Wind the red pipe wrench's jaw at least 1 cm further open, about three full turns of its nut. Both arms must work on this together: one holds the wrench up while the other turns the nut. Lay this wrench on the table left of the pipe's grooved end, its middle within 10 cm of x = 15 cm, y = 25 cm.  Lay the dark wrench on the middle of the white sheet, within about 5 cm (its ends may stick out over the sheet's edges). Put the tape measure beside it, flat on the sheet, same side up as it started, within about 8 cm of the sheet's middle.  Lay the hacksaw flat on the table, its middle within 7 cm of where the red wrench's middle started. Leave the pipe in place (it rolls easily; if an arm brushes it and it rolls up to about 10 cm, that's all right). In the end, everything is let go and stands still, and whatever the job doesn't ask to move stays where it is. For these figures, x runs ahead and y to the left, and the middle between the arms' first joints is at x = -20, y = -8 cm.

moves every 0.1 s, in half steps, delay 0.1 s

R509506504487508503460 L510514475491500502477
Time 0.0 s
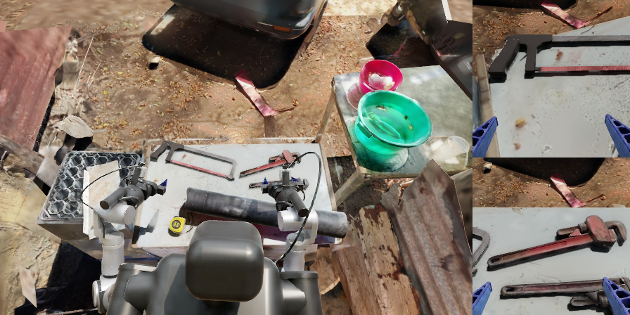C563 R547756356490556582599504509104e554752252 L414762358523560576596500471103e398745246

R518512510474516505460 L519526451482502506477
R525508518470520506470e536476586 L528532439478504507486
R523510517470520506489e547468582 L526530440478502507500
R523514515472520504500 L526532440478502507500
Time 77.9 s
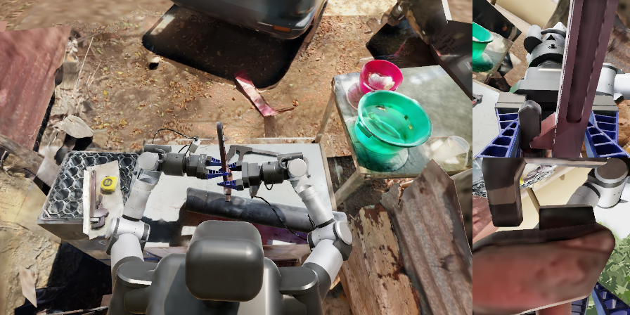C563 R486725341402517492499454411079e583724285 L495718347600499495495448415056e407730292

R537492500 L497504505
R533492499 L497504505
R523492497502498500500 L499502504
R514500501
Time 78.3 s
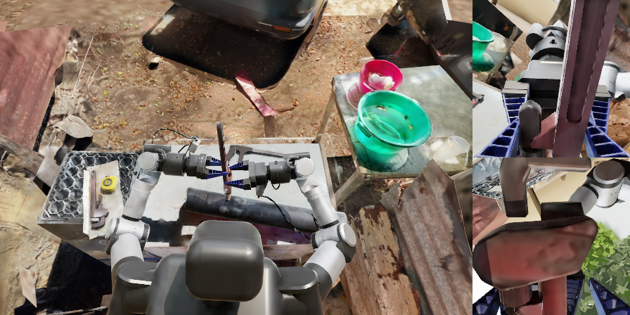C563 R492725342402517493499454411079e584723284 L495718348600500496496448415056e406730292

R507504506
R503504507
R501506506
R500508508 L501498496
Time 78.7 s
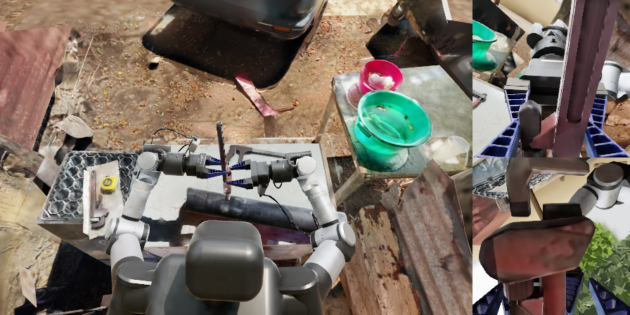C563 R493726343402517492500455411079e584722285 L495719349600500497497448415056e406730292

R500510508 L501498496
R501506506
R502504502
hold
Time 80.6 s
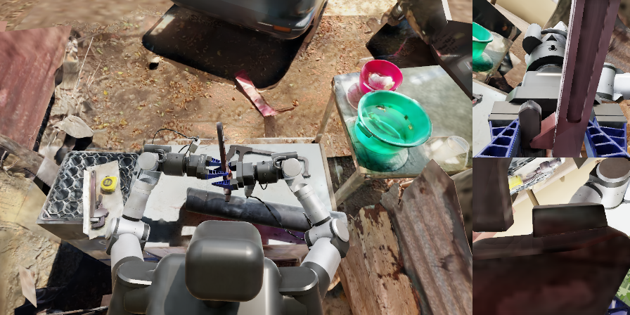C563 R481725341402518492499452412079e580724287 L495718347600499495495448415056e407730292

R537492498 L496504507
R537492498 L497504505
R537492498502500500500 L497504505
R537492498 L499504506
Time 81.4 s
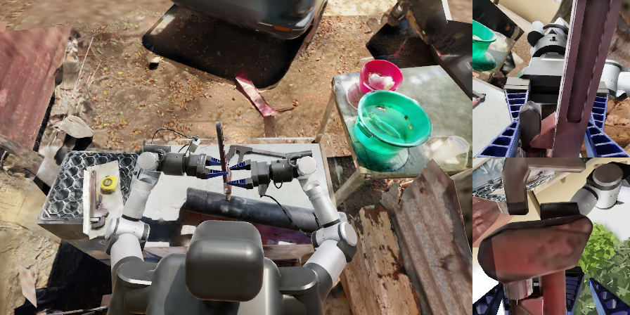C563 R493725344402518492499453412079e583722286 L495719349600501497498448415056e406730292

R439506507 L504496493
R425504496e461520512 L504496493
R450500495e472516508 L502496492
R468492495 L501498496
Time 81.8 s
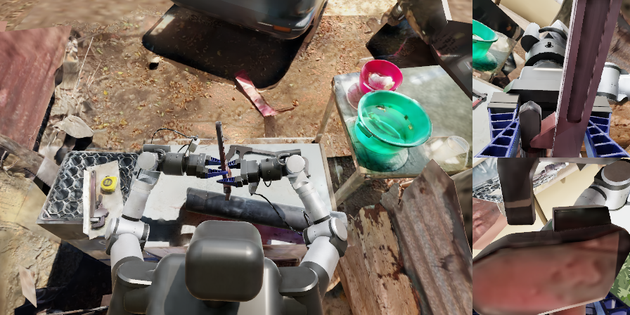C563 R481727344402518491499453412079e578724289 L495719349600500497497448415056e406730292

R474494496
R484490482
R498486471
R520490482
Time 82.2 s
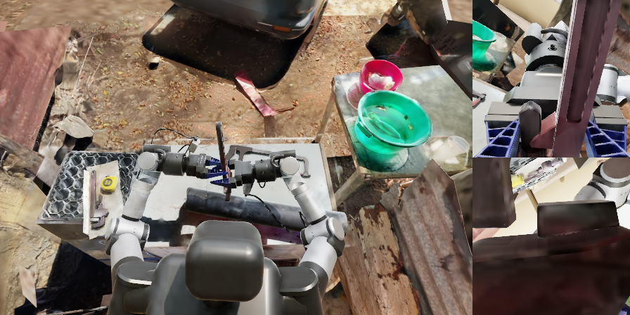C563 R479725342402518492499453412079e577725288 L495719348600500496496447415056e406730292

R530492492502498500500
R536492496 L499502506
R537492498 L499504506
R537492498 L499504506
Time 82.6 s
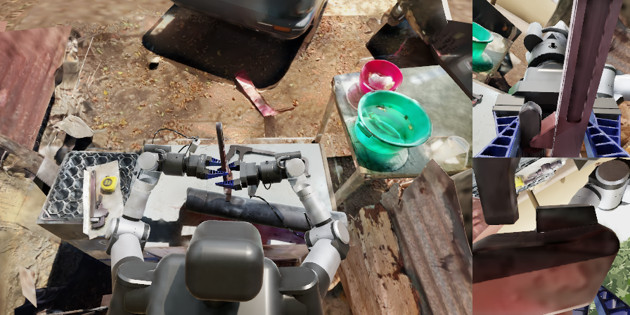C563 R485725341402518492499454411080e581724286 L495718347600499495495448415056e407730292

R537492500502500500500 L497504505
R537492500 L497504505
R537490498 L497504505
R526500514 L497504503
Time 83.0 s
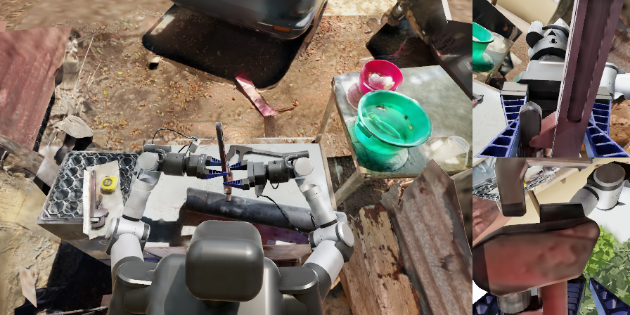C563 R492725342402519492498454411080e582723285 L495718347600499495496448415056e406730292

R512508529 L497504503
R472508523
R439506507 L503498497
R423504495 L503498497
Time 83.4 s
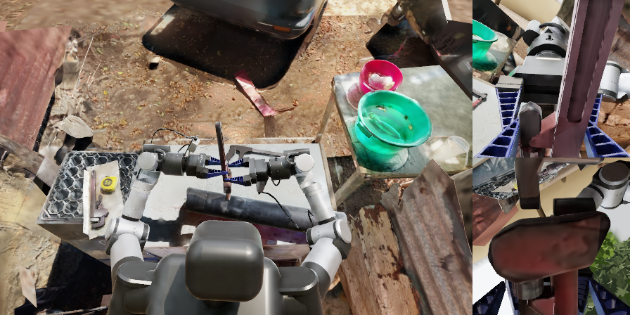C563 R488726346402518492499454411079e580723288 L495719349600500497498448415056e406730292

R450500495 L503498497
R469498493 L501498496
R473496494e485512501
R482490480e496512491
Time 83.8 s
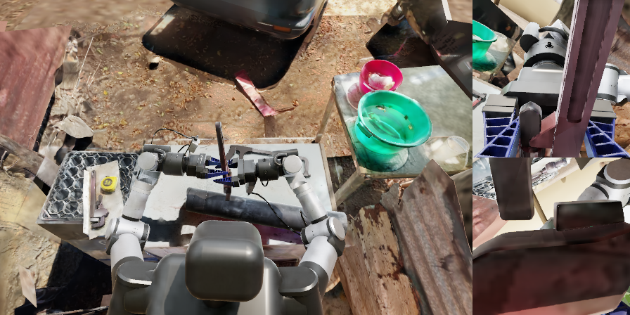C563 R479727344402519492499454411079e577725288 L495719348600500497497448415056e406730292

R500482473
R522488484
R532492493502498500500 L499502504
R537492498 L498504508
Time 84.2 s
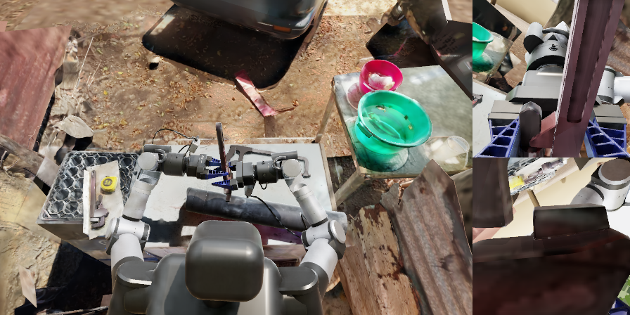C563 R481725341402518492499455411079e578726287 L495718347600499495495448415056e407730292

R537492500 L498504508
R537492500502500500500 L497504505
R537492498 L497504505
R537492498 L497504505
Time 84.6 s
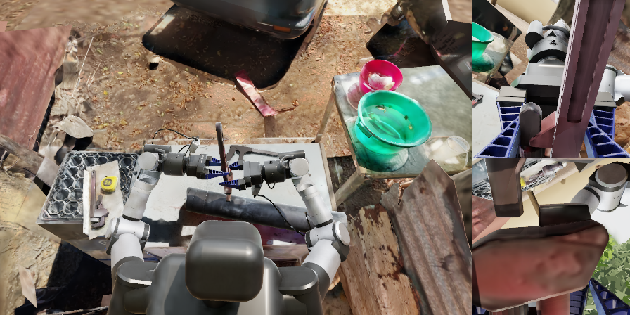C563 R488725342402519492499456410080e581725285 L495718347600499495496448415056e407730292

R533492499 L497502503
R523492499502500502500 L499502504
R512498503 L499502504
R505502505
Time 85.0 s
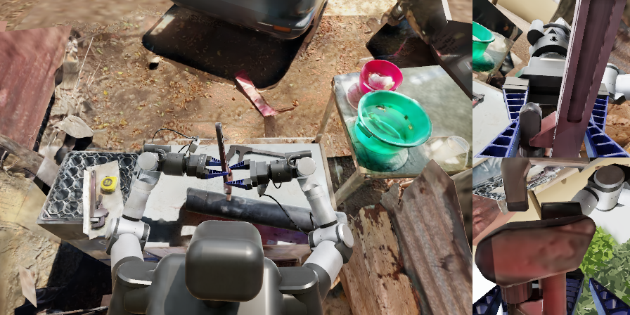C563 R493725342402519493498456410079e583724285 L495719348600500496496448415056e406730292

R503504507
R501504506
R502506509 L501498496
R500508508 L501498496
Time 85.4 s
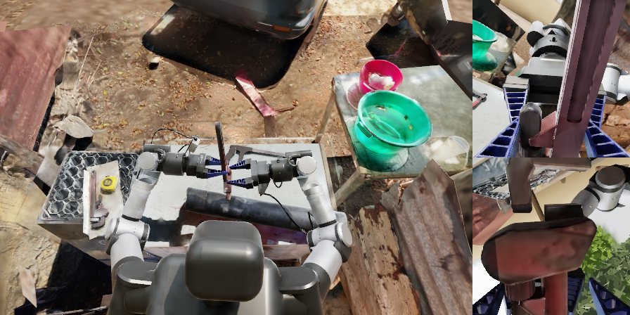C563 R493726344402518492499456410079e582724285 L495719349600500497497448415056e406730292

R500508508 L501498496
R499504504 L501498496
L501498496
hold
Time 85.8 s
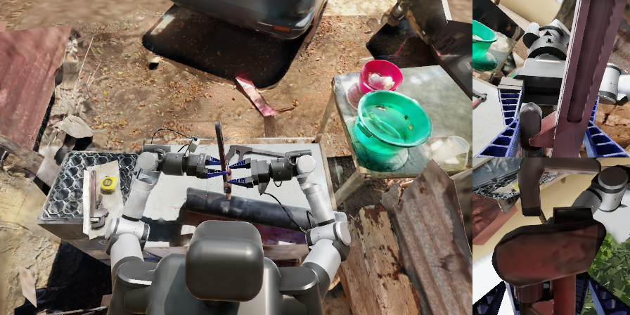C563 R494727345402518492499456410079e581724286 L495719348600500497497448415056e405730291

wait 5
R530494503 L474508498499496504490
R558488505 L446516496496494509490
R577484511 L431520499493492511490
R575484511 L444524496493488513490
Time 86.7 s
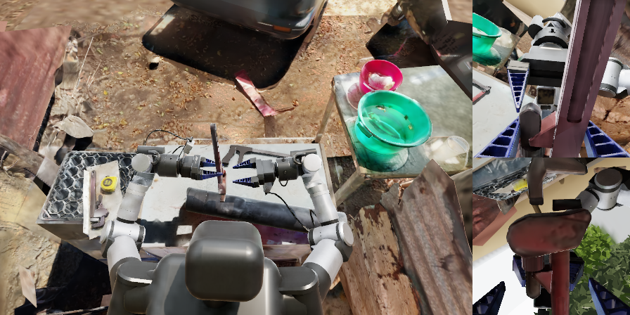C563 R502726345402518491500456410079e583722286 L486721348600505500502445416056e401729288

R575484511 L453530491492486519490
R575482511 L459536491491486521490
R547488509 L476520497495492511490
R517494506 L468528495493488515490
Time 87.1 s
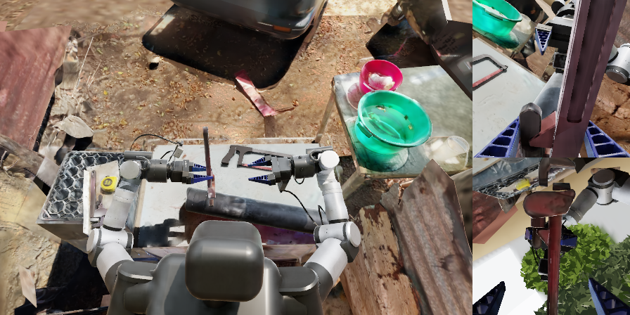C563 R515723346402518492499456410079e586718286 L479727346599516507515441420056e392728281

L453540491488482524490
L462534494494486519490
L465530492492488517490
L453538491488482524490
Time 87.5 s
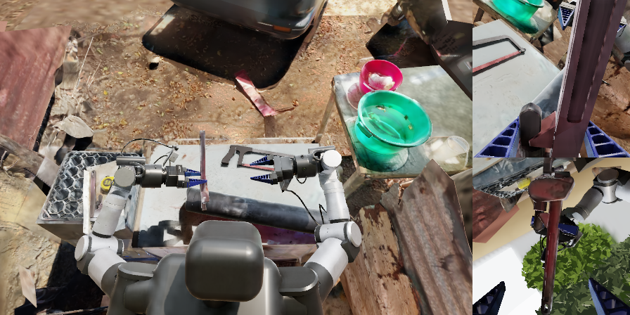C563 R515723346402518492499456410079e587717286 L472732344595528514530438427056e386725275

L460534495494486519490
L465530492494488517490
L453540491488482524490
L460532495492486519490
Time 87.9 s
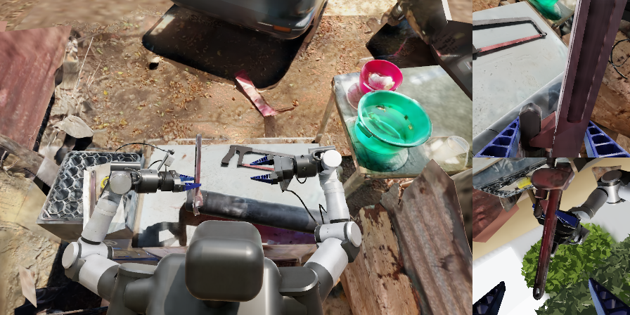C563 R515723346402518492499456410079e587717286 L462740342587545522548439436056e380721269

L462530494492486517490
L450540493488482524490
Re506490501 L460532495494488519490
Re506490501 L464530496494488519490
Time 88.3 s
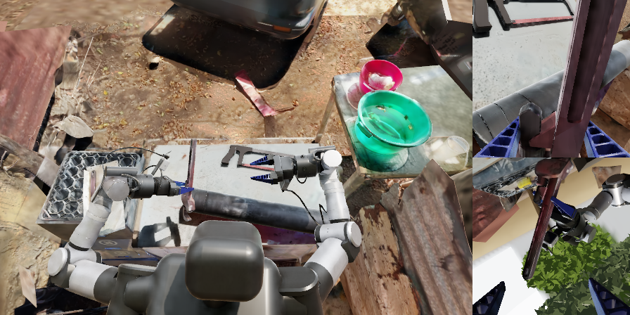C563 R516722346402517492500457410079e587717286 L455747339578557526560442445056e375716265

R498504500 L450538495490482525490
L458532495494486519490
L463530492492486517490
L448538493488482524490
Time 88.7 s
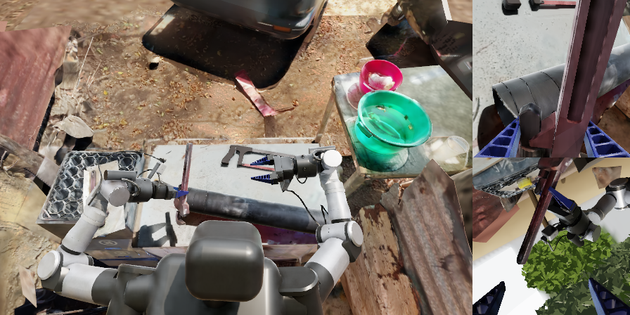C563 R516723346402518492499456410079e588717286 L448753337568568529572447456056e372711262

L458532495493488521490
L461534491492488519490
L449544489488482524490
L456536494491488521490
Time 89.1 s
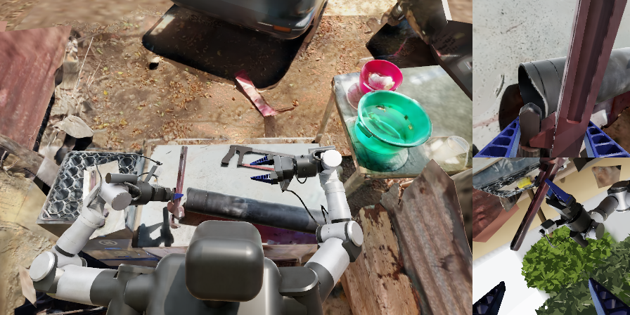C563 R515723346402518492499456410078e588716286 L438760336552580530584456469056e370706261

L461534491492490519490
L448540493490484525490
L457532492491488521490
L461530491491488521490
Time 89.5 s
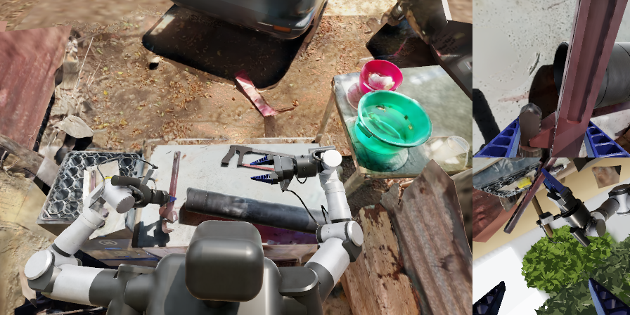C563 R516723346402518492499456410078e588716286 L431767333540588528591465480056e369703261

L446538494490484526490
L454532494493490521490
Re506490501 L458532495492488519490
Re506490501 L442540493490482526490
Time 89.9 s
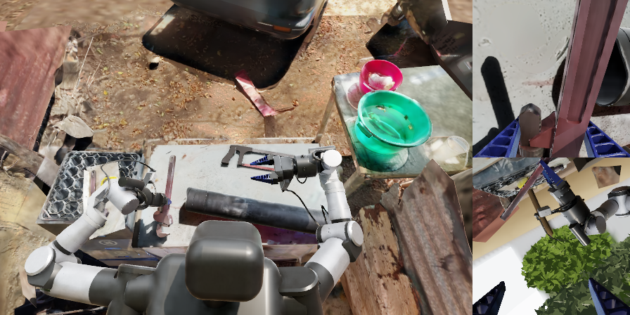C563 R515722346402517492500456410078e588716286 L424772331525594525597477491056e369703263

R500504500 L454532494491488521490
L460534495490490518490
L449546497487484524490
L454540496487488520490
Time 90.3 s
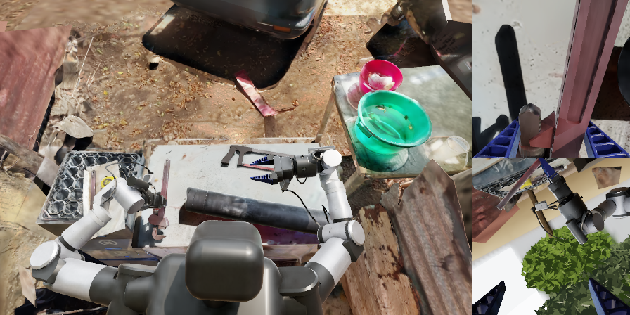C563 R515723346402518492499456410078e588715286 L415781329509598517600491502056e371705267

L473544502485494511490
L478552507481496510490
L475556503479496510490
L478532505488498508490
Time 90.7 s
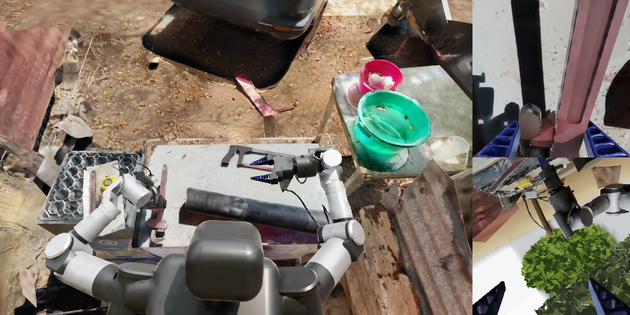C563 R515723346402518492499456410078e588715286 L413790328504600505600496506056e376711273

L482526506488498506490
L485528505488500506490
L485528503488500506490
L485524501490500506490
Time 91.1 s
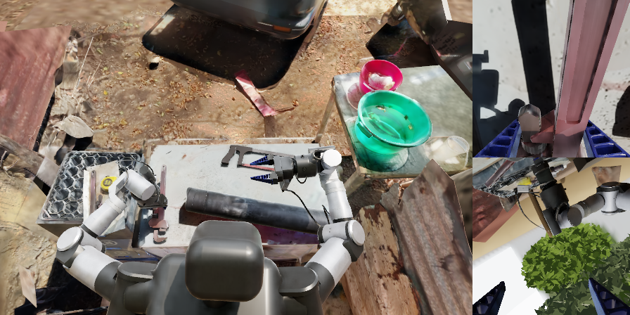C563 R515723346402518492499456410078e588715286 L413795329503600497600497506056e380714278

L484520500491500504490
L484518500493500505490
L484516500495500505490
L484518498495500505490
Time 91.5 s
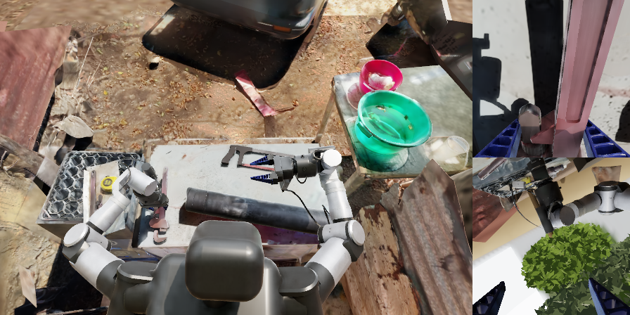C563 R515723346402518492499456410078e588715286 L413797330503600493600497506055e383716281

L484518497493500505490
L484516497493500505490
L484510497497500505490
L485508495499500506490
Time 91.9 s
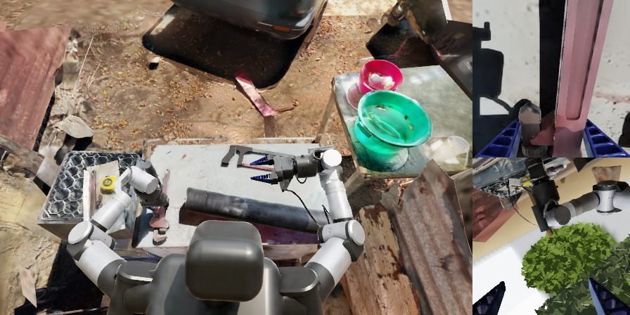C563 R515723346402518492499456410078e588715286 L412799330503599490600497507055e384717282

L485506495
L485506495
L485506495
L485506495
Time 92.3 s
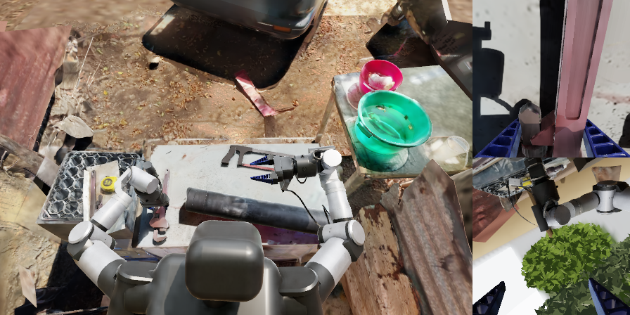C563 R515723346402518492499456410078e588715286 L412800330503599490600498506055e384717282

L488504497
L492502498
L494502499
L496502499
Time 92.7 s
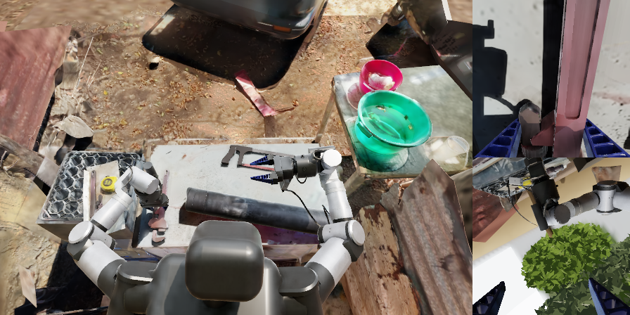C563 R515723346402518492499456410078e588715286 L411800330501599490600499506055e384717282

hold
hold
hold
hold
L500500500500500500518
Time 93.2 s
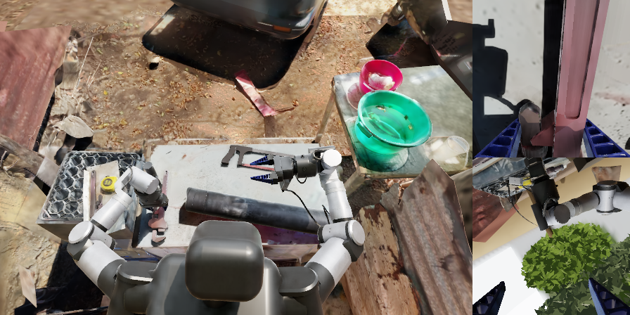C563 R515723346402518492499456410078e588715286 L411800329501599490600500507055e384717282

L500500500500500500518
L500500500500500500513
hold
hold
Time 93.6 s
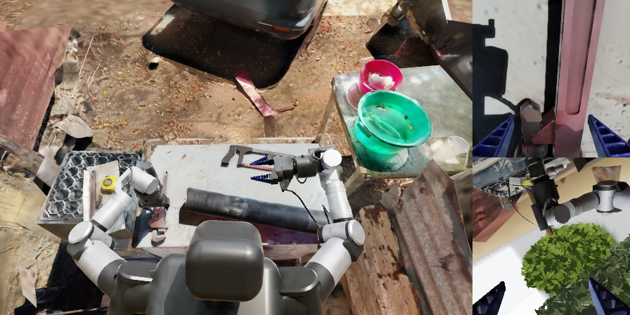C563 R515723346402518492499456410078e588715286 L411800330501599490600500507071e384716282

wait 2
L501452504
L500406508
L501380521
L502382517
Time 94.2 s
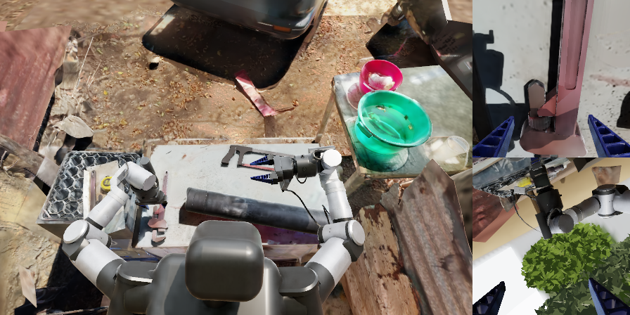C563 R515723346402518492499456410078e588715286 L410785330501599488600500507071e382711283

L503428513e491452514
L504476509e494472507
hold
hold
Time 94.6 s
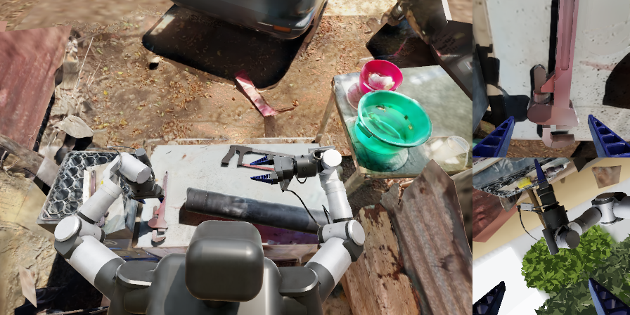C563 R515723346402518492499456410078e588715286 L410776332501599489600500507071e381705285

hold
hold
hold
hold
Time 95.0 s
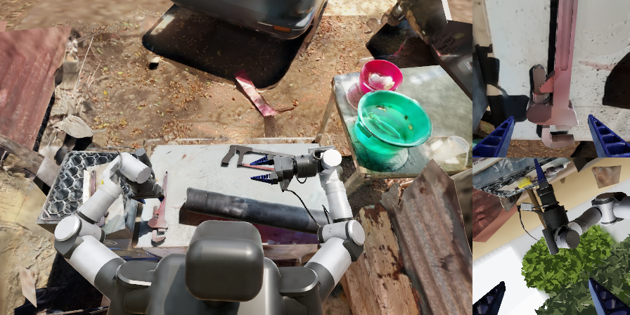C563 R515723346402518492499456410078e588715286 L410776332501599489600500507071e381705285

hold
hold
hold
hold
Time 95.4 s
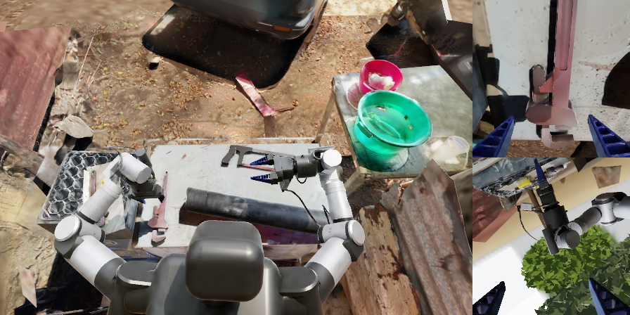C563 R515723346402518492499456410078e588715286 L411776332501599490600500507071e381705285

hold
hold
hold
hold
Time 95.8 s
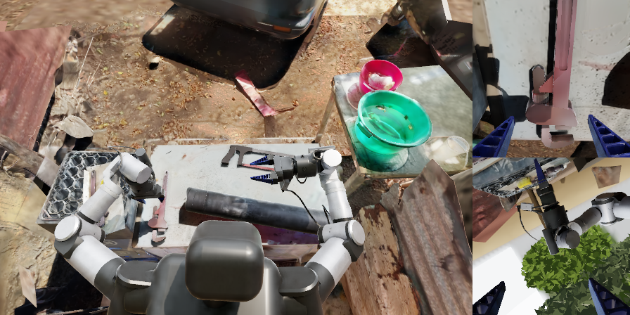C563 R515723346402518492499456410078e588715286 L411776332501599490600500507071e381705285

done
